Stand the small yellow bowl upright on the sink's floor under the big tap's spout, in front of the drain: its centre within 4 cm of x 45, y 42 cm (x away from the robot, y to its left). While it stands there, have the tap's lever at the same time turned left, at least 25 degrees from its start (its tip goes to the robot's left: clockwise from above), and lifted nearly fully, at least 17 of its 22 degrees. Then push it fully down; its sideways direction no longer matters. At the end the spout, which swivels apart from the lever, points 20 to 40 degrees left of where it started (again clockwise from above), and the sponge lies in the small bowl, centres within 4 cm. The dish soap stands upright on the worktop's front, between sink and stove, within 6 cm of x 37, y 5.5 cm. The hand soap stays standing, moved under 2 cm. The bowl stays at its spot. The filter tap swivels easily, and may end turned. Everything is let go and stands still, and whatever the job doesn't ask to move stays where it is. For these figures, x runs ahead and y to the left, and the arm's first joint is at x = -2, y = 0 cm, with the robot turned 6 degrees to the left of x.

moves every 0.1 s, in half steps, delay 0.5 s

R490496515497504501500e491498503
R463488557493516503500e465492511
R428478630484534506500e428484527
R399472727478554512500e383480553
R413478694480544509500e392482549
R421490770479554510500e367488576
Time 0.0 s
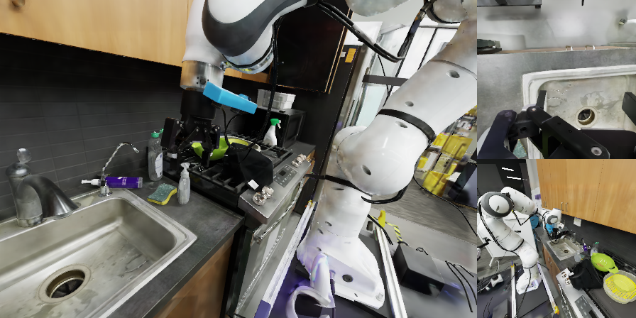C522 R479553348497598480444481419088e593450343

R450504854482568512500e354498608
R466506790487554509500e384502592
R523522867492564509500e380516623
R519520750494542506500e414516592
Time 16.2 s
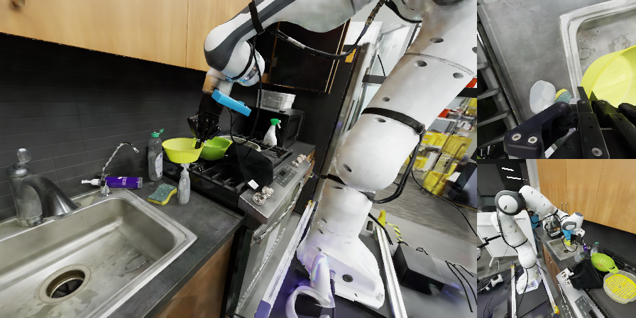C522 R472558399481596478431471433004e576447353

R454568454500484507497
R449570453500484507497
R450564456500484507497
R447568456500484507497
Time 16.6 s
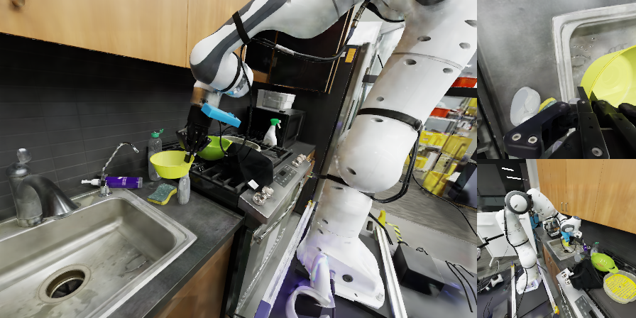C522 R466568391483596476438471427004e569447356

R444570457500484507497
R448568462500486507497
R447570461498488506497
R447574461498488506497
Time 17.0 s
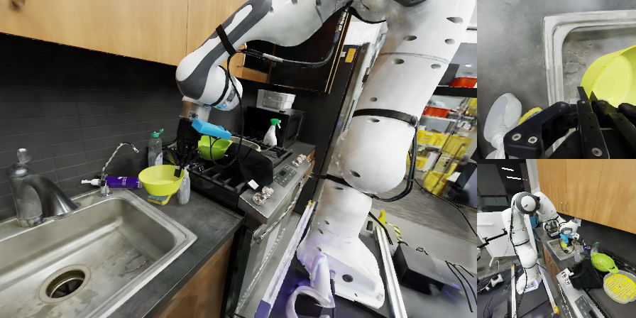C522 R461578383485596475444471423004e560449358

R447570464500488507497
R447572464500490507497
R447576461500490507497
R449572465501492506497
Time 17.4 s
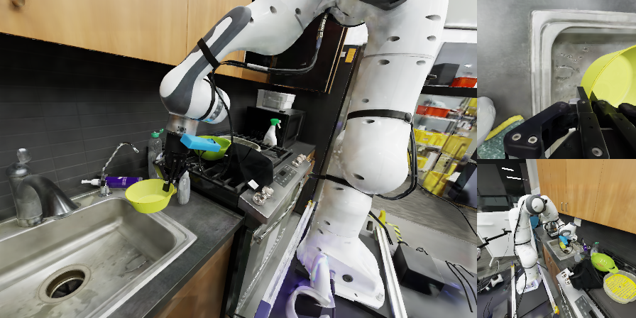C522 R454588375487595473451470418004e549452360

R447574464501492506497
R446578465501494506497
R448574466500494507497
R447576468500496507497
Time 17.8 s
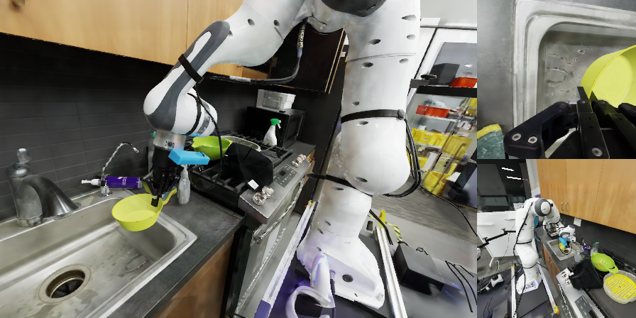C522 R448598368488595472456470416004e539457362

R447578468500496507497
R450574470501496506497
R448578469501496506497
R445580467501498506497
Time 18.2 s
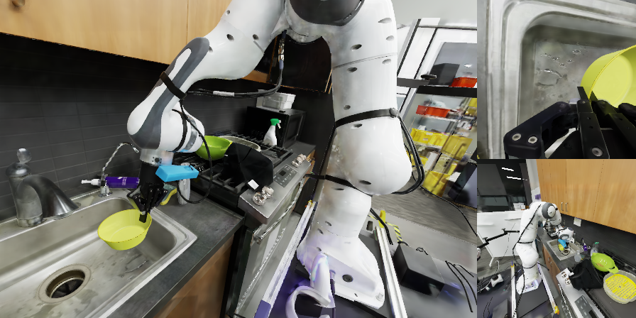C522 R443607363489595472459470414004e530462363

R448576469503498507497
R448580469503498507497
R452580471503498507497
R454576475501500506497
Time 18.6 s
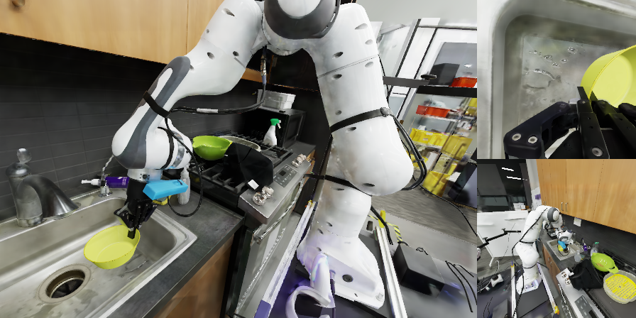C522 R436619356490595471461469413004e519471364

R464556486
R473550494501502506497
R478544500503502507497
R483542501503502507497
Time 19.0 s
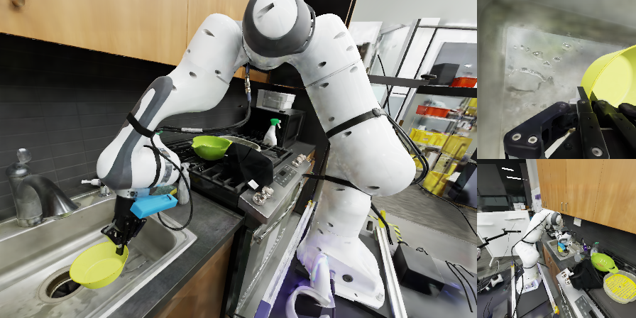C522 R431628351490595471463469412004e512479363

R486538500504500505497
R488532500504500505497
R487528501503500507497
R489524502503500507497
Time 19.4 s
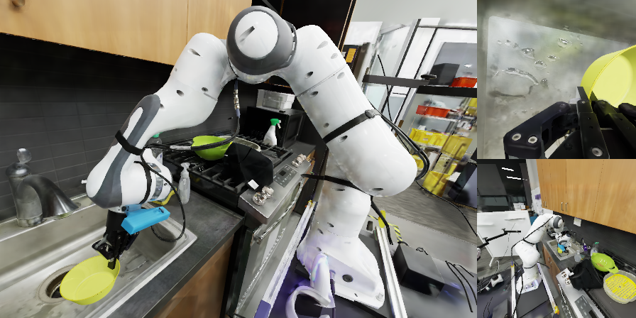C522 R427638348490595470463469412004e506487363

R491522503503500507497
R491522503504498505497
R492518505504498505497
R492514505504498505497
